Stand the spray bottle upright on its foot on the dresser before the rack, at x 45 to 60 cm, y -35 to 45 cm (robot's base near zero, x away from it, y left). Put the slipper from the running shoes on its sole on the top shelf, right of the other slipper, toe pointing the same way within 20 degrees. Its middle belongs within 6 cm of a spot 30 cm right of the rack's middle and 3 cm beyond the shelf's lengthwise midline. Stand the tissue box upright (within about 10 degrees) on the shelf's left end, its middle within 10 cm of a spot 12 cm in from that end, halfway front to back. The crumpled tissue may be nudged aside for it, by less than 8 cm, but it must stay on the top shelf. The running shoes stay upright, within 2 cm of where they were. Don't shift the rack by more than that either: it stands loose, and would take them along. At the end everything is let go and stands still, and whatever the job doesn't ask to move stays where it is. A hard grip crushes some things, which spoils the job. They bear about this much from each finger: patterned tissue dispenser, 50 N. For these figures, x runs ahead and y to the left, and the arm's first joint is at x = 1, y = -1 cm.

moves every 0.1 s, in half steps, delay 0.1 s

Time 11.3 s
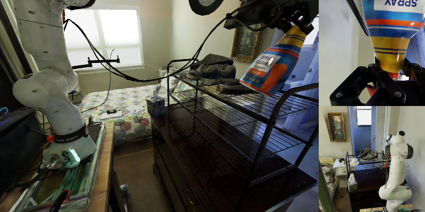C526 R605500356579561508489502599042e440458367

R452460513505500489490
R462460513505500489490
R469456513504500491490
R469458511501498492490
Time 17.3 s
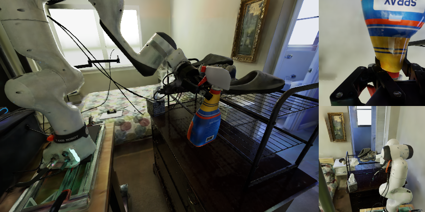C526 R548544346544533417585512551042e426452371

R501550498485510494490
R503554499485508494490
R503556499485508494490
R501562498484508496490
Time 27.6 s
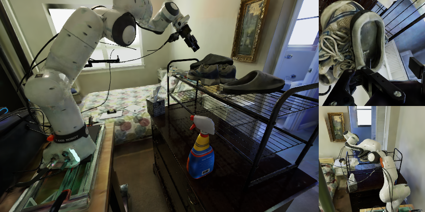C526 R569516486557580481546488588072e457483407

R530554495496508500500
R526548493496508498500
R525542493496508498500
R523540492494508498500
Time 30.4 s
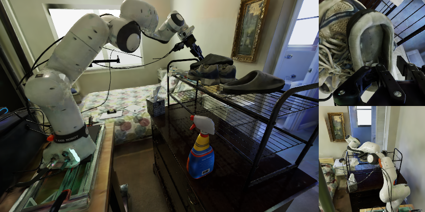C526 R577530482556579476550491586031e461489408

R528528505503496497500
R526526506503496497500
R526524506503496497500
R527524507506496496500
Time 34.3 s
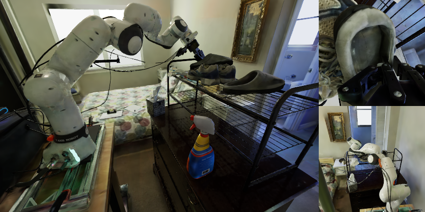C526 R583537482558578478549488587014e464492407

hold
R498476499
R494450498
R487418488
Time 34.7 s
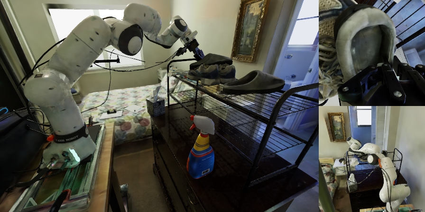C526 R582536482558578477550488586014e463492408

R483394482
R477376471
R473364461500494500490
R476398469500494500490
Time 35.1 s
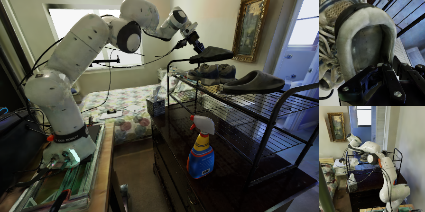C526 R580523479557579477551488585014e461489408

R485436479498494499490
R492474488498494499490
R498496495498494499490
R499500497498494499490
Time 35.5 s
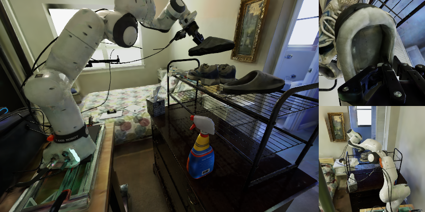C526 R578513476557579477552487585014e459485406

R499496497498494499490
R499494497499494497490
R500492500501494498490
R499492502
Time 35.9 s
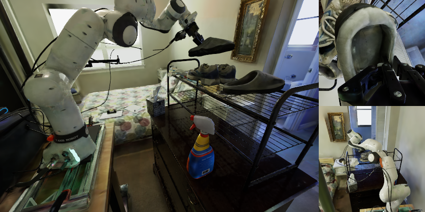C526 R578513475557579477551489585014e459484405

R499494502
hold
hold
R501504503
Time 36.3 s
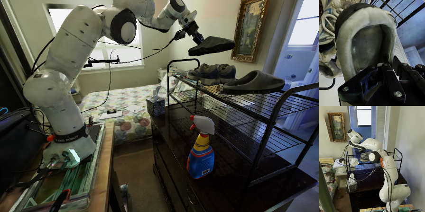C526 R577512475558579478549488586014e458482404

R503502503
hold
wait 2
R507498473502494501490
R510498444506488502490
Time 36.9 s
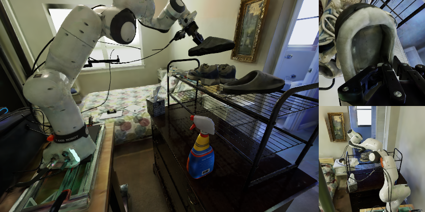C526 R578513475558579479548488587014e458481402

R512496412506484502490
R504496415504486502490
R494496409501486503490
R488500413501484503490
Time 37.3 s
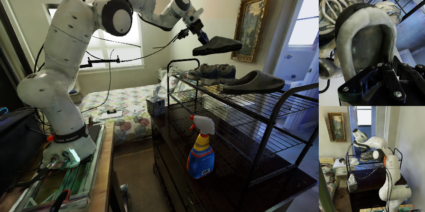C526 R582512467558580486544484589014e458476394

R488500407501480503490
R489500422500484500490
R491500416500484500490
R493500417500484500490
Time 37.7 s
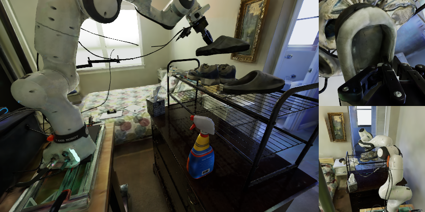C526 R584512454558581494536481591014e453467382

R498500410501482503490
R497498428502486501490
R502498425502486501490
R504498426502486501490
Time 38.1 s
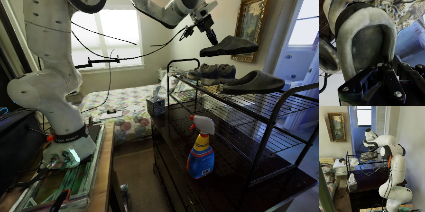C526 R585512441557582500529479593014e448463376

R509498419502484501490
R507496436500486500490
R509496435502486501490
R512496434502486501490
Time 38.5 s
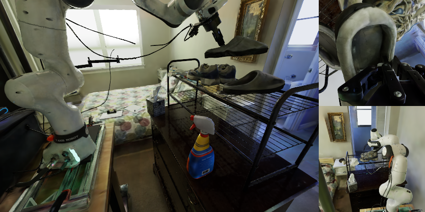C526 R588513429556583505524478595014e446461371

R518496425504484500490
R513494441503488499490
R515494437503488499490
R515496437503486499490
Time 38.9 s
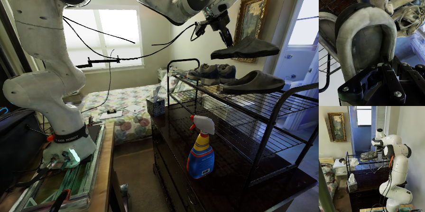C526 R591514418555583510519476595014e445460367

R520494430503484499490
R516494444503488499490
R520494441503486499490
R522496442504484500490
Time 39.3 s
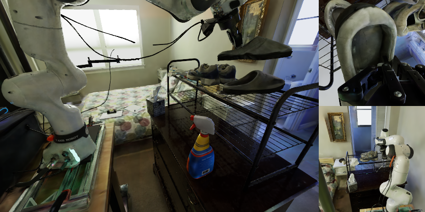C526 R594514406554583514514474596014e445460364

R529498434504484500490
R527498449504486500490
R533500446506486500490
R537498446508484501490
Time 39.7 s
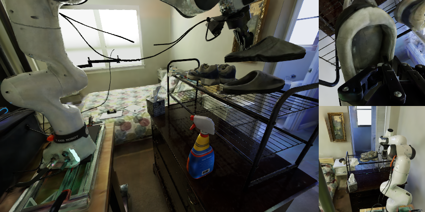C526 R596515394553583518509474596014e445460360

R543496438508482501490
R537494450508484501490
R537510452507484503490
R536524454507484503490
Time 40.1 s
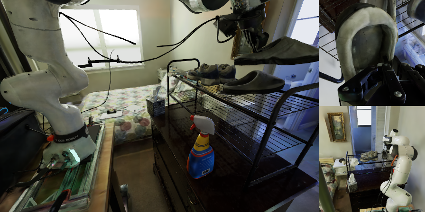C526 R600516383552583522504472596014e448463356

R536538450509484506490
R530528465507486503490
R525544480507488503490
R521558496506490502490
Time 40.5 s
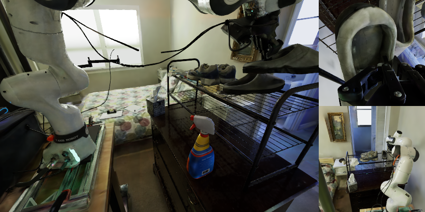C526 R603522374550583525500470596014e451466351

R519574501506492502490
R517560505504494500490
R517560505503494497490
R514556503
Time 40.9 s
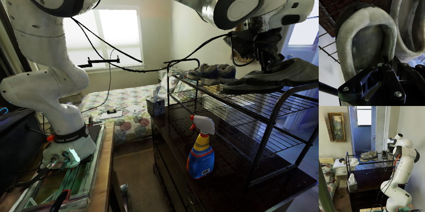C526 R604532373547583528499469595014e454469348

R511552505
R509548506
R509540506
R509532506
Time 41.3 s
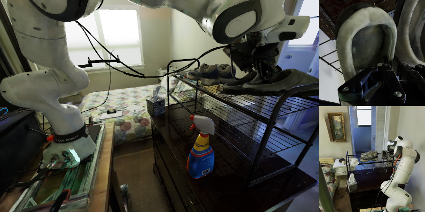C526 R604540373548583529497468595014e456471347

R511520505
R510516506
R510514506
R510516506
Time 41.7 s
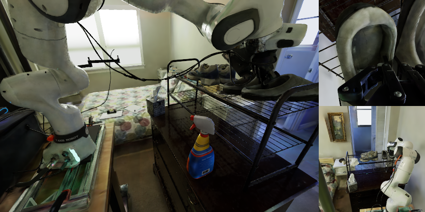C526 R604544373548583529497468595014e457472346

R510520506
R510522506
R512516507
R511510509
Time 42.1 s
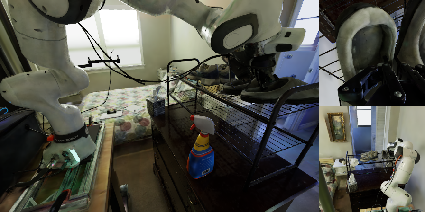C526 R604546372548583529497468595014e457472346

R511506509
R511506509
R511506509
R511506509
R510504508
R510504508
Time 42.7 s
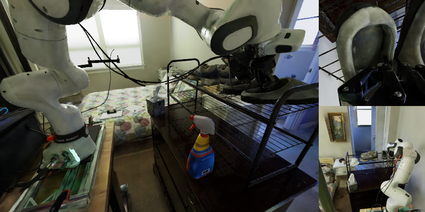C526 R605547373548583529497468595014e457472346

R508504507
R507504505
R506504502
R502504501
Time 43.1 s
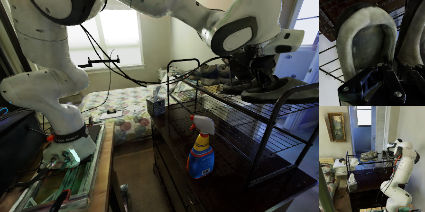C526 R605547373549582529496468595014e458473346

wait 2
R498504499
R498504499
R498504499
R496504498
R496504498
R496504498
R496504498499500502526
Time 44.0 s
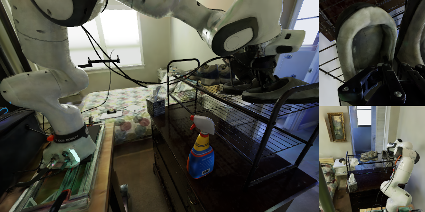C526 R606547374549582530496468595014e459473346

R496504498499500502526
R496504498499500502526
R498496499499500502517
R496492498499500502509
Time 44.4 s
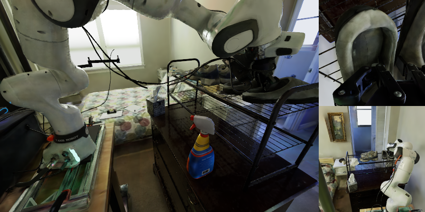C526 R606548374548582530496467594035e459474346

R496494494
R498494495
R498494495
R497494497
